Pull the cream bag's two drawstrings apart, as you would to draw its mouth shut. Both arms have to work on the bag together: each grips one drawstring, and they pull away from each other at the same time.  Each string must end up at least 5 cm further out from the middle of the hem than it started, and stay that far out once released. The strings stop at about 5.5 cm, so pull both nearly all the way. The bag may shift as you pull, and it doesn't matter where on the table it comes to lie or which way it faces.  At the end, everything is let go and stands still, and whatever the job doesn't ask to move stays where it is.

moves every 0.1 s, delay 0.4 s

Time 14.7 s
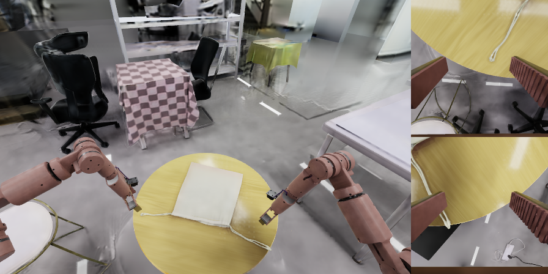C537 R558670348485597519576499565082e603617284 L432671364520597511547500412082e373600307 E500537

R488502493498496497500 L510502497499506503500
R488502494497496498500 L510502497498506503500
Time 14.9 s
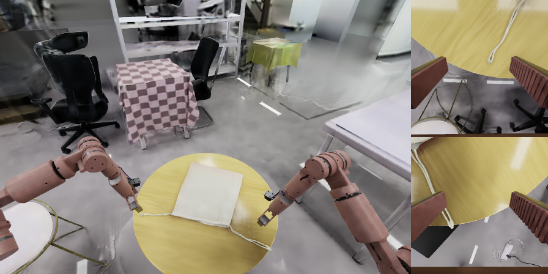C537 R556670347485597517575499567082e602616285 L434671364519598510545500411082e375599308 E500537

R492501496498497499500 L506501499499504502500
R492502496499497498500 L507502498500504502500
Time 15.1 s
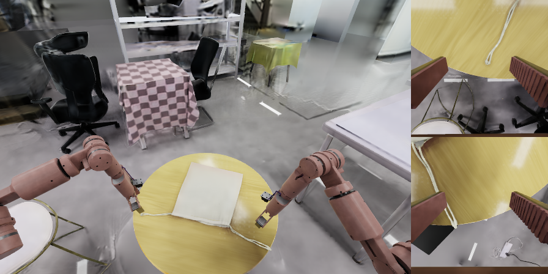C537 R553671345487598515573499568082e600615286 L435671363517598508540500409082e377598310 E500537

R490504494498496498500 L508504497499506503500
R488503493498496498500 L510503497499506503500
